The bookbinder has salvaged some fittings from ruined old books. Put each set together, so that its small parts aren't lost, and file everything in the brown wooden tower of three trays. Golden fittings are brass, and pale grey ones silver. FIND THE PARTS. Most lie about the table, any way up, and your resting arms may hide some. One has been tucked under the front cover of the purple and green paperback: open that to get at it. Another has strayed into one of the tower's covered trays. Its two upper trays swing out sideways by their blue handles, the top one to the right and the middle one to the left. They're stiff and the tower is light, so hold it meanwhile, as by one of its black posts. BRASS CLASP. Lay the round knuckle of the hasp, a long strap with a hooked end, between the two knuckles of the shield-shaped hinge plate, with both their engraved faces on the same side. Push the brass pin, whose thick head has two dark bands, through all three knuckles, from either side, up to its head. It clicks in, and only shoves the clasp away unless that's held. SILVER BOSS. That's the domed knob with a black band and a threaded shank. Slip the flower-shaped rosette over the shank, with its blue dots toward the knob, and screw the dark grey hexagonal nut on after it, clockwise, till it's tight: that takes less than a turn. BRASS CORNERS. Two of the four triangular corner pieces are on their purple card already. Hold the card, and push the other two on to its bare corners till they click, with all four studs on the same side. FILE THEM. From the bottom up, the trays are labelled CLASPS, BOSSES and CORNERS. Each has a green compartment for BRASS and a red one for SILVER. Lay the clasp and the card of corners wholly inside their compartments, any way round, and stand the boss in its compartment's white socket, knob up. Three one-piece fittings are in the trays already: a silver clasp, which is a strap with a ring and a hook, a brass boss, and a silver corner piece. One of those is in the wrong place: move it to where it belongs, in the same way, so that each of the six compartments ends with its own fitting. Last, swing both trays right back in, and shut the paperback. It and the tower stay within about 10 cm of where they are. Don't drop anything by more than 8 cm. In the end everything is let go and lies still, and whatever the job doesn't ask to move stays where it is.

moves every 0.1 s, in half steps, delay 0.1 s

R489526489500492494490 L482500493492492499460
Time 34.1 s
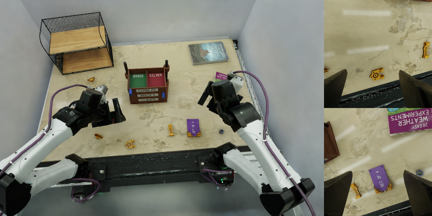C562 R552683357511570571589524462089 L449701345526583550594466508089

R477552480501484488490 L465500483484486499460
R474566476501480484493 L458500477480482499460
R473562480507482482500 L454496473476480498479
R477552488513484485500 L460490469474480496484
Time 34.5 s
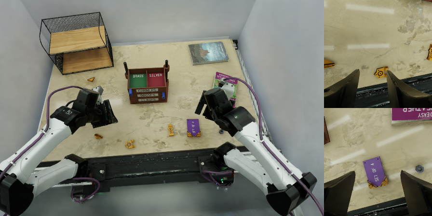C562 R547695351508573568595515473079 L442703343520587544593469519037

R476548492515486485500 L464484473476480494494
R478552492515488485500 L468480478476478494500
R474552494515488485500 L472480478474478494500
R476548496515490487500 L477482480474480494500
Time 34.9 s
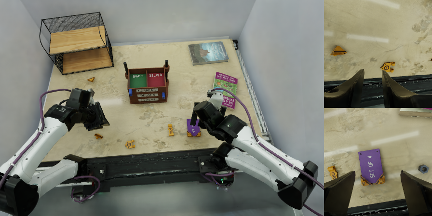C562 R542706346504572570599507487079 L435704340515592536590472534032

R474552494515488487500 L476486478472478494500
R472554494515488487500 L476486478472478494500
R472550494515488489500 L478486478474478494500
R482528503514496495500 L474492478470476494500
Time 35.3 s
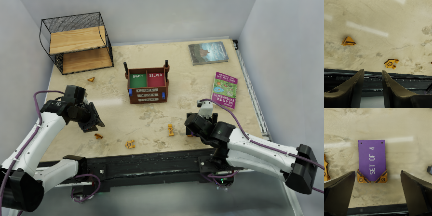C562 R538717342502571570600497500079 L429704337512596525584477549032

R491502515516504503500 L470498474468472494500
R495486520516508507500 L464514471462468493500
R497484518514508507500 L462524469462466493500
R501488514510508503500 L466536471462468493500
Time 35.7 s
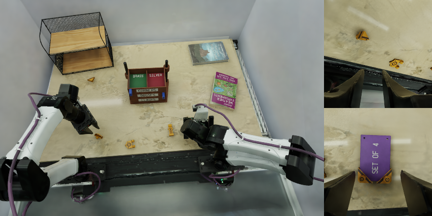C562 R536719342502570572600497501079 L422708334510599510574486565032

R503490512510506501500 L472542472466472494500
R503492510508504501500 L480546470468478494500
R501494508506502500500 L486544473474482494500
R500498504 L489534483482486495500
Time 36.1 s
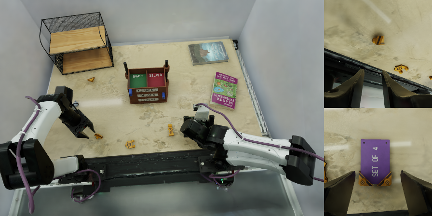C562 R537718343503567574600497498079 L417715330511599495564497576032

L491528489486488497500
L493522491488490497500
L495520492490490497500
L495518488490490497500
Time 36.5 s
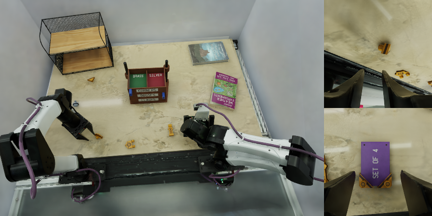C562 R537717344503566575600498498079 L415719330512599492560500580032

L493518487490492497500
L493516487488492497500
L495514488488494497500
L499508488492496499500
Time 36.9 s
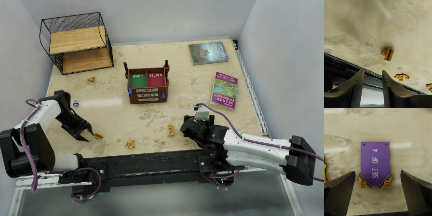C562 R537717344503566575600498498079 L413722329513599489557502582032

L501504488494498500500
L503502488
L503500490
L503500488
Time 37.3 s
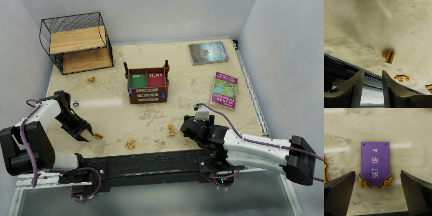C562 R537717344503566575600498498079 L413723329513599489556502583032

L501500488
L501500490
L501498492
L503498492
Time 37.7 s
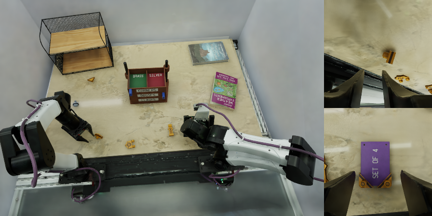C562 R537717344503566575600498498079 L413723329513598488556503583032

L502498494
L502498496
hold
hold
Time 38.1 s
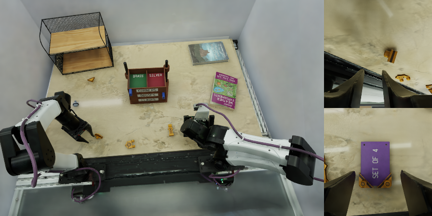C562 R537717344503566575600498498079 L413723328514598487556504583032

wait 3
L498516500
L498530498
L502538502
L503538510502502500500
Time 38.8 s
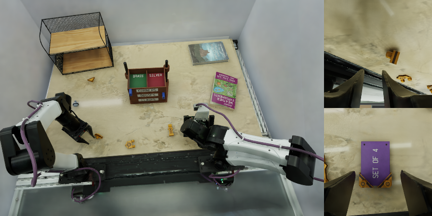C562 R537718344503566575600498498079 L414725326514598484556505583032

L506526529506502500500
L511516537508502501500
L515508537508502501500
L517502541508502501500
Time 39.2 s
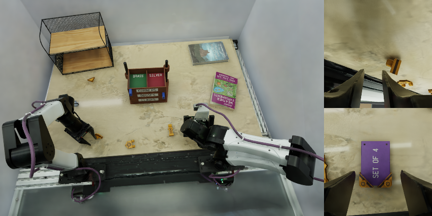C562 R537718343503567575600498498079 L415728327514598483556507582032

L515496545508500501500
L514492549510500501500
L514492551510500501500
L516494549510500501500
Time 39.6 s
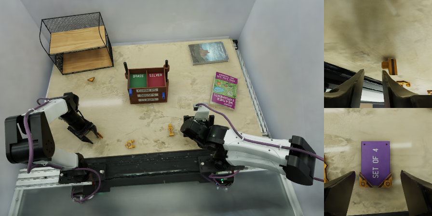C562 R537718343503567575600498498079 L417728330513598482556507582032

L517496547508500499500
L517498547510498499500
L513490543510498499500
L511482539510500499500
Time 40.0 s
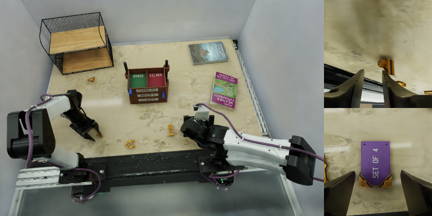C562 R537718343503567575600498498079 L419729332512598482556508582032

L513470537510500497500
L516462533508500497500
L522452530506500496500
L526444528504500496500
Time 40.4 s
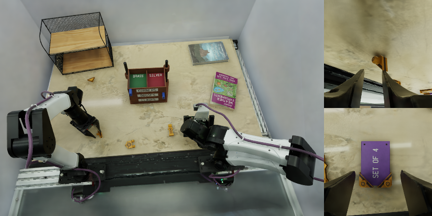C562 R537718343503567575600498498079 L419726336512598484556507583032

L522454524506500496500
L517466517506500496500
L511478509504500496500
L511482511504500496500
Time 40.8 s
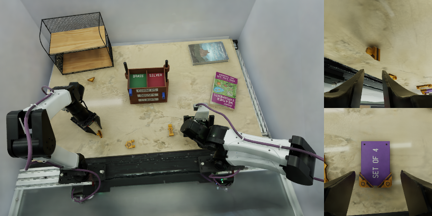C562 R537718343503567575600498498079 L421722337512598483556508583032

L511484515506502496500
L511484517508502497500
L509486517508502497500
L505490510506500496500
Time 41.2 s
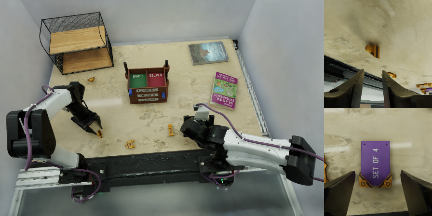C562 R537718343503567575600498498079 L422721338512598485556506582032

L502494506
hold
hold
hold
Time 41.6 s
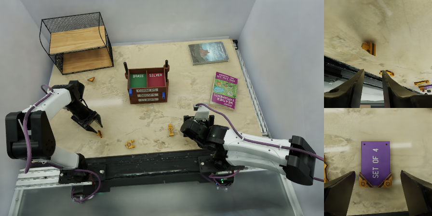C562 R537718343503567575600498498079 L423720339513598486556504583032

hold
L496500500508514499500
L496500500518526497500
L496500500526538498500
L494506498530546496500
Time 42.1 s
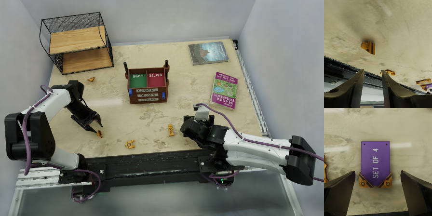C562 R537718343503567575600498498079 L423718340513599491562498579032

L494512494528550496500
L495518492526552496500
L494518496528552496500
L494516498530552496500
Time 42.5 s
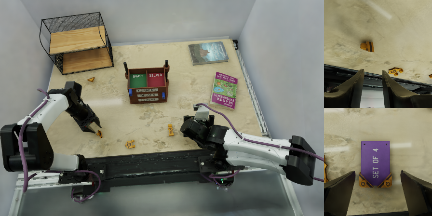C562 R537718343503567575600498498079 L423717339515599501577488563032

L496514500532554496500
L496514502532554496500
L496516502532554496500
L496516502532552494500
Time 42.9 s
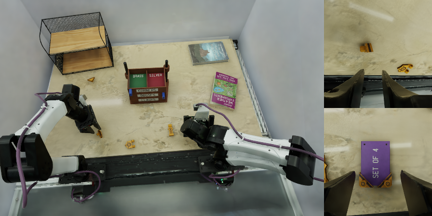C562 R537718343503567575600498498079 L423716338518598511589479541032

L496516502532552494500
L496516504532554494500
L498514504534554494500
L500514504534556494500
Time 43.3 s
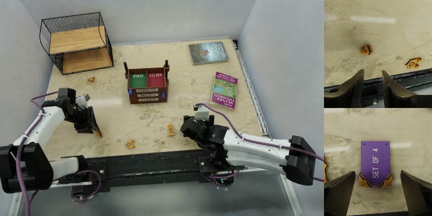C562 R537718343503567575600498498079 L423716337524595520595472517032

L500514504534556494500
L502514506534556494500
L502514506536556495500
L502514504536556495500
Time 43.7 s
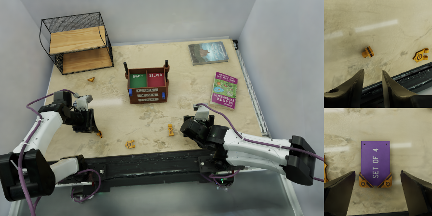C562 R537718343503567575600498498079 L423716337532591527595470491032

L504512504537556493500
L504510504537556493500
L506512502537556493500
L506512500537558493500
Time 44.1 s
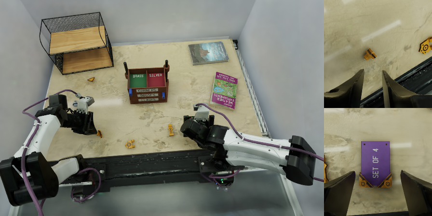C562 R537718343503567575600498498079 L422715336540586532589471466032

L508510499537558493500
L510510497535558490500
L513512493533558490500
L513514489531558488500
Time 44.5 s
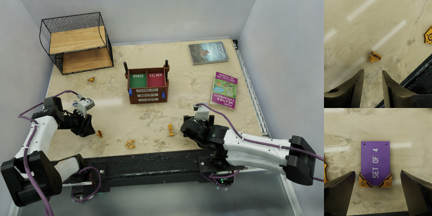C562 R537718343503567575600497498079 L422714336549580535578478442032

L513514487531558488500
L513512487531558488500
L515508487533558488500
L515502489535556489500
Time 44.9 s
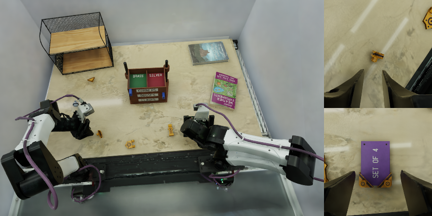C562 R537718343503567575600497498079 L421716334559575532561485422032

L513504493535552489500
L510506497533548488500
L510506501527538488500
L512502503521526489500
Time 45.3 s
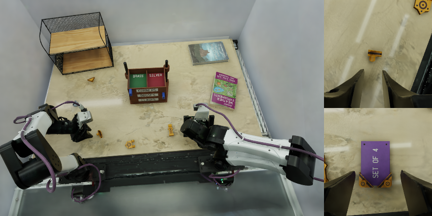C562 R537718343503567575600497498079 L421718331567569527542494410032

L514496503515516491500
L514494503509508491500
L512496503505504490500
L512496503503502490500
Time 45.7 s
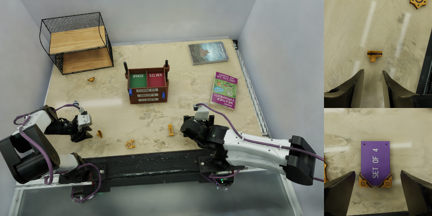C562 R537718343503567575600497498079 L421718332569568526536499407032

L510498501501500492500
L508498499500500494500
L504498498
hold
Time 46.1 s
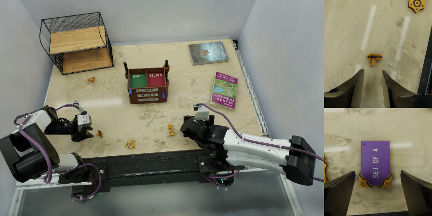C562 R537718343503567575600497498079 L422717332571565526536499407032

hold
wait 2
L508516503
L516528505
L518530507
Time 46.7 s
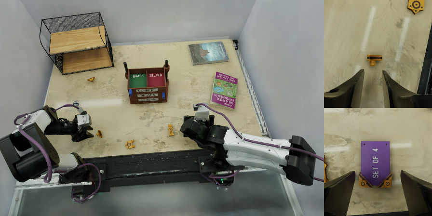C562 R537718343503567575600497498079 L422717332571565527536499407032

L516536503
L510534505
L508534505
L508528503
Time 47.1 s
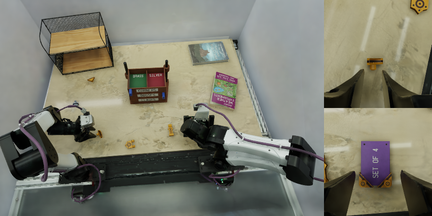C562 R537718343503567575600497498079 L424721333572565526536498407032

L506526502
L506526502
L506528498
L506526496
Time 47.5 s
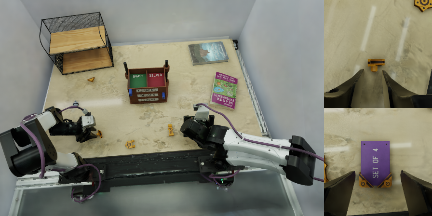C562 R537718343503567575600497498079 L424724333571565526536498407032

L506522498
L506518498
L506514498
L506512496
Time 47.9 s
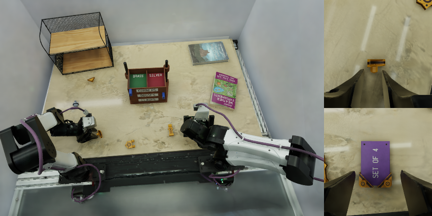C562 R537718343503567575600497498079 L424726334571565527536499407032

L506510494
L508510495
L508510495
L506508494
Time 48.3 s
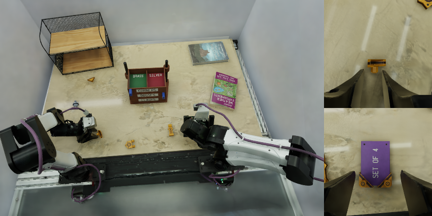C562 R537718343503567575600497498079 L424727333571565527536498407032

L502504498
hold
hold
hold
